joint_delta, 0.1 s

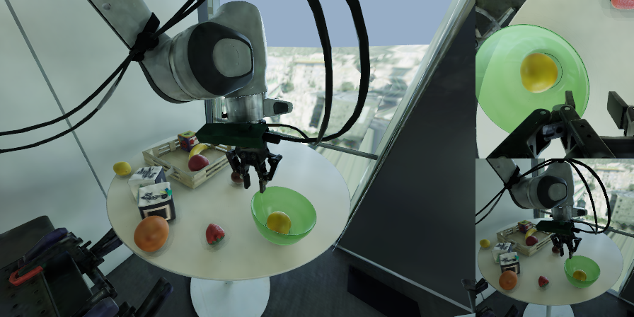R joints -13 18 -7 -126 -14 147 -9, 534 -223 114, 1 -18 -98, -3 98 -18, 41. Camera 240 -365 377, 72 48 -50, 57 -82 3

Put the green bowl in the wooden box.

R503534496514495517512499
